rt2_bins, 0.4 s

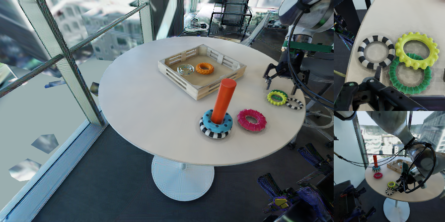R 491 -153 15, -42 54 -73, 80 59 -2, 88. Camera 267 492 453, 60 -32 -73, -48 -88 -2

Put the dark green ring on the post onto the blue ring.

0 128 128 128 129 129 128 0
